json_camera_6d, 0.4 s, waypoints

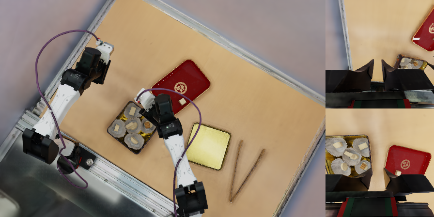R -34 7 1391, -43 -33 84, 65 -76 3, 39. L -249 -143 1350, 21 -32 92, 91 40 -6, 27. Camera 1485, 0 -14 -99
{"right": {"position": [-0.034, 0.007, 1.391], "rotation": [-0.631, -0.555, -0.542, 0.648, -0.762, 0.026], "gripper": 0.039}, "left": {"position": [-0.249, -0.143, 1.350], "rotation": [0.352, -0.856, -0.378, 0.913, 0.404, -0.065], "gripper": 0.027}}

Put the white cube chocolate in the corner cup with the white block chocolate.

{"right": {"position": [0.071, -0.034, 1.402], "rotation": [-0.503, -0.698, -0.509, 0.808, -0.589, 0.009], "gripper": 0.039}, "left": {"position": [-0.249, -0.143, 1.350], "rotation": [0.354, -0.856, -0.378, 0.912, 0.406, -0.064], "gripper": 0.027}}
